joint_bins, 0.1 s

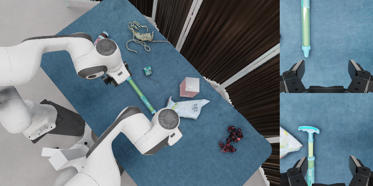R joints -1 -16 1 -147 1 130 47, 422 -248 226, -2 1 -100, -100 5 2, 66. L joints -7 -8 -15 -137 -3 130 30, 443 72 234, 0 0 -100, -100 9 0, 68. Camera 312 -244 1172, 17 18 -97, 74 -68 0

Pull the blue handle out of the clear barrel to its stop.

128 132 128 129 128 131 129 197 127 133 127 132 130 129 125 206
